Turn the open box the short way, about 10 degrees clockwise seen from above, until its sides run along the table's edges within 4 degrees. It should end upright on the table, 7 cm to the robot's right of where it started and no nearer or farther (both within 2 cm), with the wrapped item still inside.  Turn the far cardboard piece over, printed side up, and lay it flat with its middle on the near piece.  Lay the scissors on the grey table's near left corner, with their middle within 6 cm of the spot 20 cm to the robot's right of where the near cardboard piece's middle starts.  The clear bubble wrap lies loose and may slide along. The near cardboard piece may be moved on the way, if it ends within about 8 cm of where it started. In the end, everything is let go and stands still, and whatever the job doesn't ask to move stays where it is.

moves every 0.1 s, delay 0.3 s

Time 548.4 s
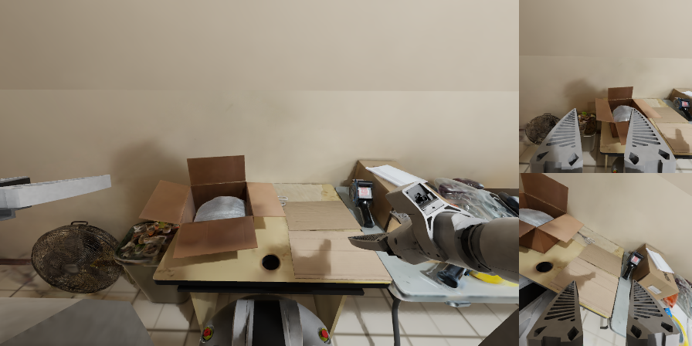C528 R570590343499563578587462531119e626556229 L419540318500535594600498501119e434553174 E500527

B522498499
B522499499
B522499499
B522499499
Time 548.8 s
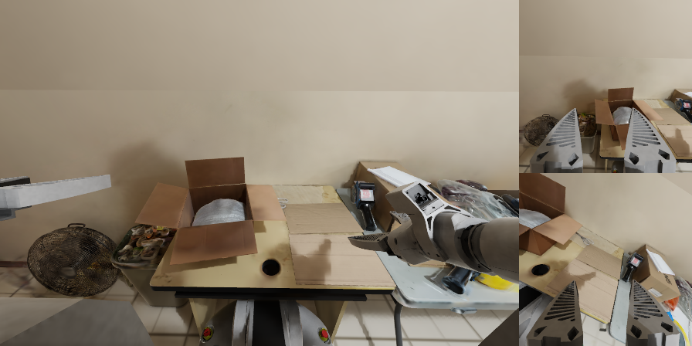C527 R571590342499563578587462532119e628555228 L420540315499535594600498502119e436553171 E500527

B517499499
B512499499
B507498499
hold
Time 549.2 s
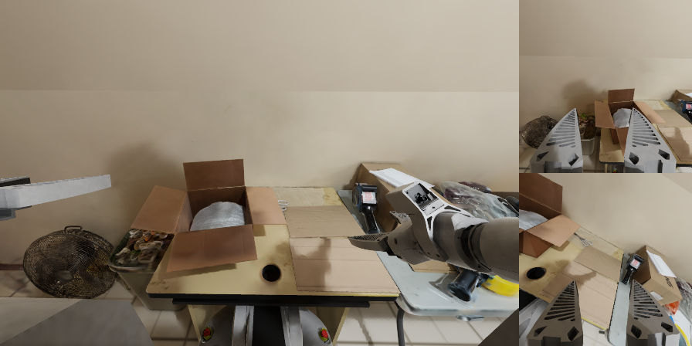C528 R572589346499563578587462532119e630555232 L421539319499535594600498502119e438552175 E500527

hold
hold
hold
E500593
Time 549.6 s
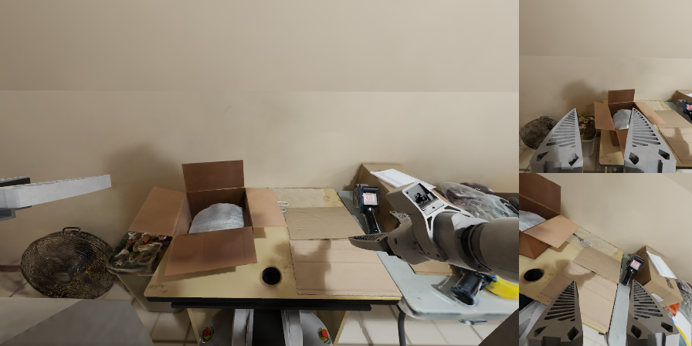C528 R572589343500563578587462531119e628555229 L421539318500535594600498501119e435552174 E500532

E500592
E500548
E500510
hold
hold
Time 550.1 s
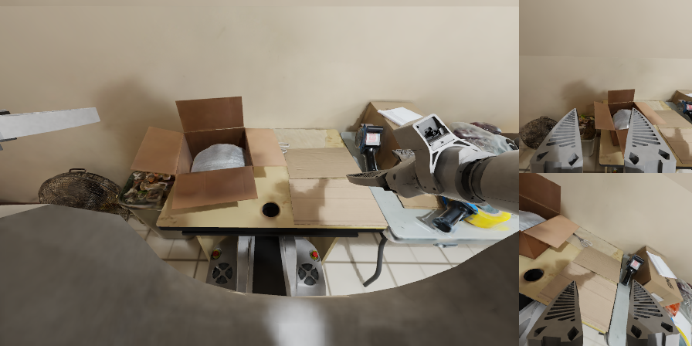C545 R577589341500563578587462531119e633555227 L426539316500535594600498501119e441552172 E500544

R501499502e500501500
R503499508501502503500e498504501
R505499517501503507500e496510501
R510497527502505510500e495514504
R514495536503507512500e493518507
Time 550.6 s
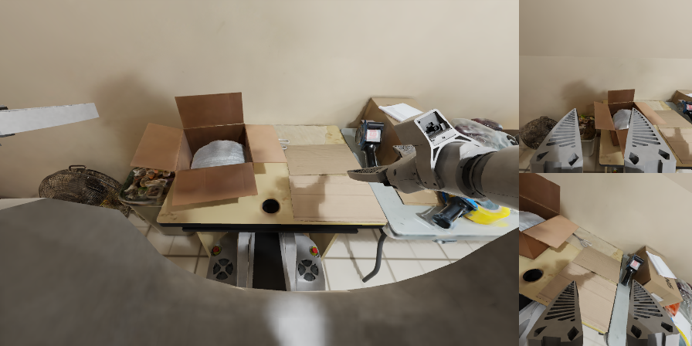C546 R577589342499563578588464530119e633556227 L426539316500535594600498501119e441551172 E500545

R516495544504507514500e492522510
R519494551505507516500e489525513
R520496555505507518500e487527517
R520498560505507518500e485528522
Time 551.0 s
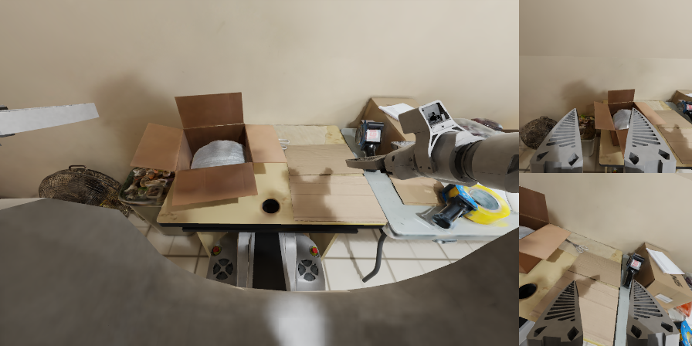C546 R582590358494560580596481522119e629563231 L426539316500535594600498501119e441551172 E500545

R518500563506505518500e483529527
R513502566507503518500e481529531
R506507566506502517500e479527536
R497510566505499515500e478523543
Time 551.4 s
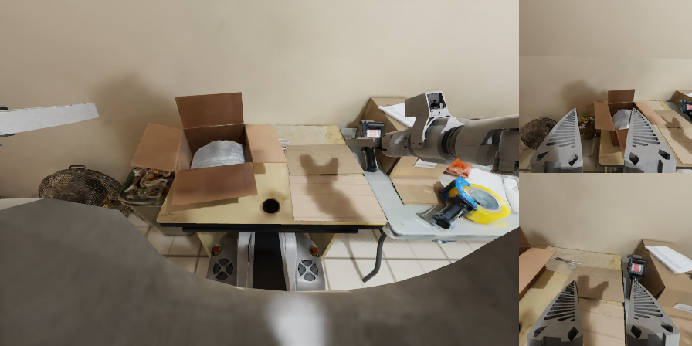C546 R588592378487554583599501515119e624573238 L426539316500535594600498501119e441552172 E500545

R486512566505496513500e476520547
R474513564505493511500e474515550
R461514560504490508500e474510552
R451514554503488504500e474504554
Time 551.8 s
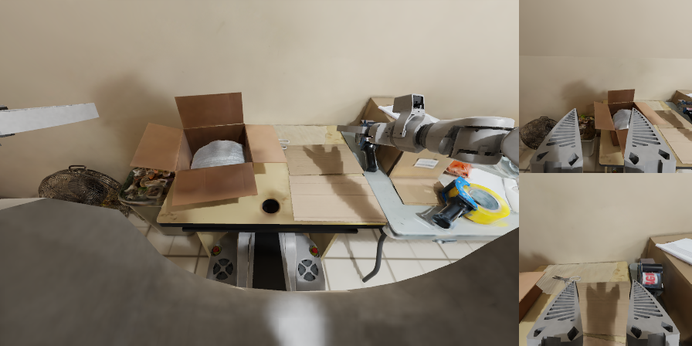C546 R584603406472545585595522520119e615583255 L426539316500535594600498501119e441552172 E500545

R443512548503486501500e473498554
R438511540503483498500e474493552
R437511531503481496500e475488551
R441510524502481493500e476484548
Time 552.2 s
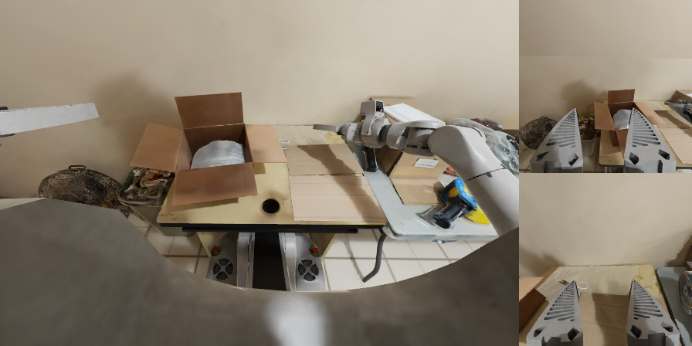C546 R566613422457543579590526536119e606585273 L426539316500535594600498501119e441552172 E500545

R447510516501481491500e477480545
R455508510501482489500e479478541
R467508506500483488500e481477536
R476507503500484488500e483476532
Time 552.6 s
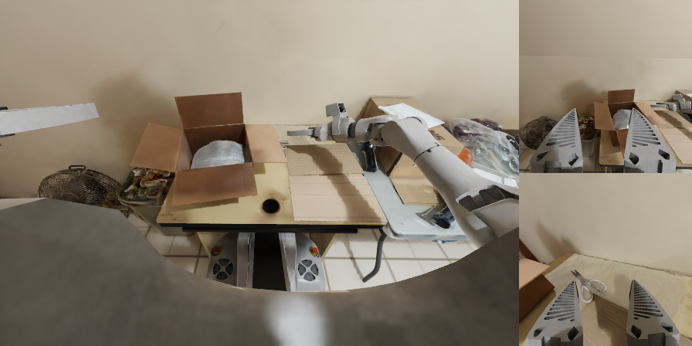C546 R541624430441549564578517560119e597580291 L426539316500535594600498501119e441552172 E500545

R486505502500486489500e486478527
R493503501500489489500e488480522
R498501501500491491500e490483517
R499499500499493493500e492487513
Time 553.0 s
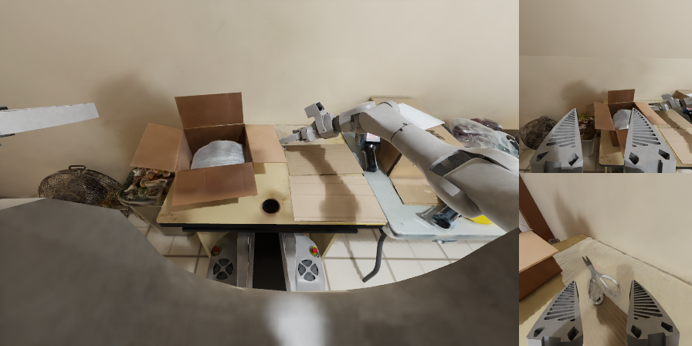C546 R531632429437561548564505577119e590572303 L426539316500535594600498501119e441552172 E500545

R500497501500497496500e495491508
R498496502e499497503
hold
hold
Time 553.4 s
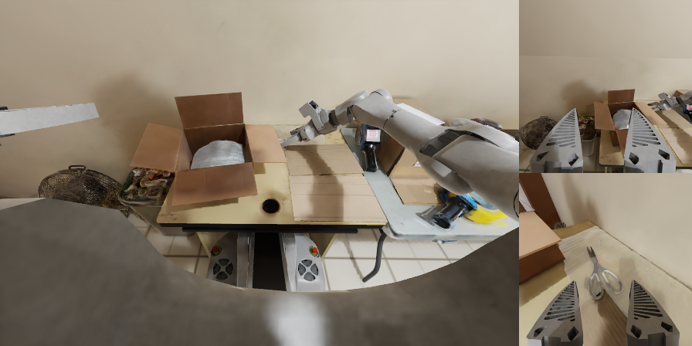C546 R531633428440568542557500582119e587568308 L426539316500535594600498501119e441552172 E500545

R500498501
hold
hold
hold
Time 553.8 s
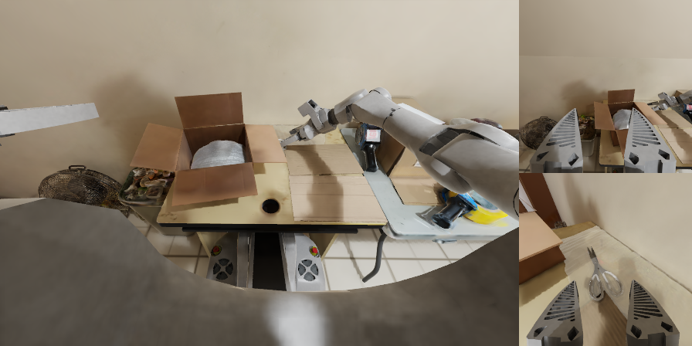C546 R531633428440568542557499582119e587567309 L426539316500535594600498501119e441552172 E500545

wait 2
R498503501500500500493
R497506502500500500493
R495506502
R495505502
R497503502
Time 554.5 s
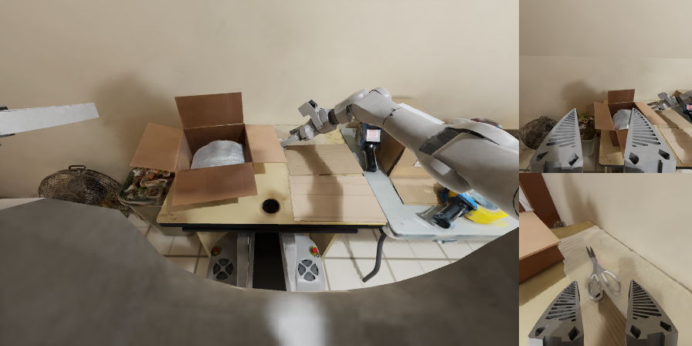C546 R531634429440568542557500582111e586567309 L426539316500535594600498501119e441551172 E500545

R497503502500499500493
R497504502500499500493
R496504501
R496504500
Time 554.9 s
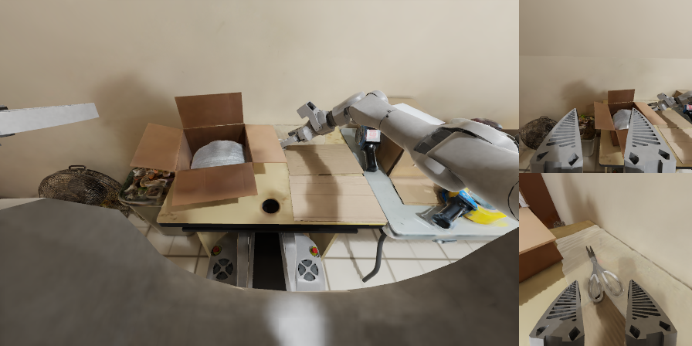C546 R531636429440568542557500582108e584567310 L426539316500535594600498501119e441551172 E500545

R497503500
R497503501
R497502501
R497502500501499500496
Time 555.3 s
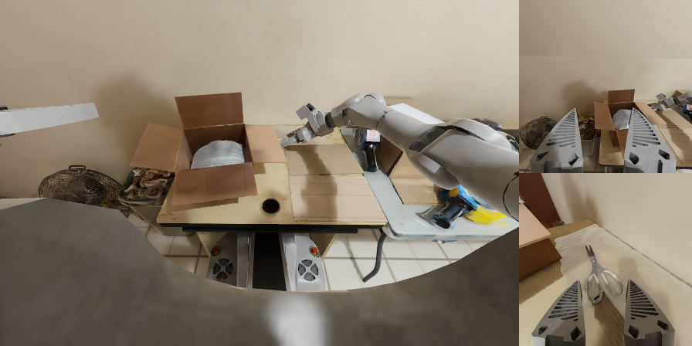C546 R530637430440568541557500582104e582566310 L426539316500535594600498501119e441551172 E500545

R498502499
R498504499
R499505499
R498505499
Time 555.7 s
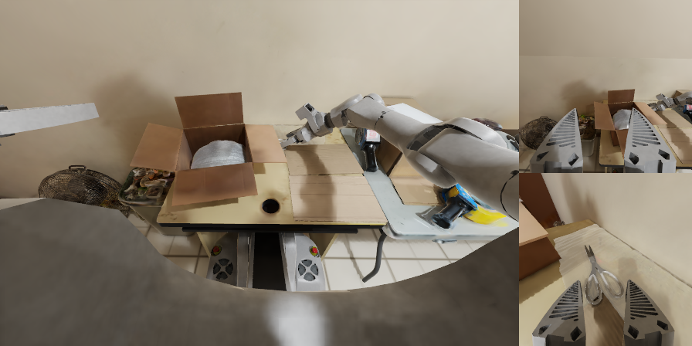C546 R529638431439568542557500582099e581566311 L426539316500535594600498501119e441551172 E500545

R498504499
R498504499500500499495
R499504499500500499495
R499505498
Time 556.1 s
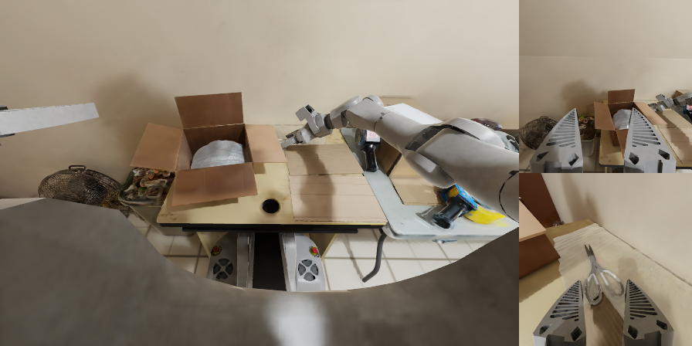C546 R529639431439568542557500582099e581566311 L426539316500535594600498501119e441551172 E500545

R499506498
R498506498
R498505498500499500460
R499504498500499500460
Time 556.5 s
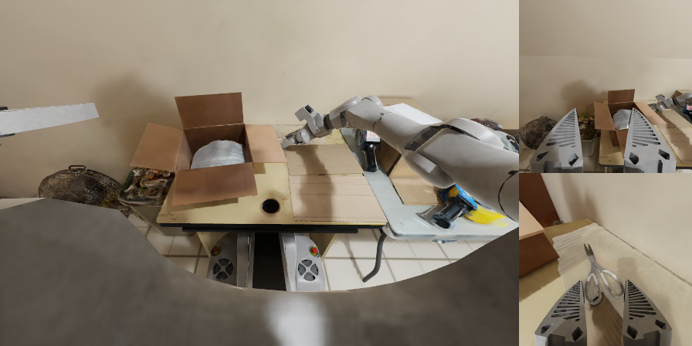C546 R529640431440568542557500582094e580566311 L426539316500535594600498501119e441552172 E500545

R500505498499499499460
R501505497499500499460
R501505497500500499460
R501506497500500499460
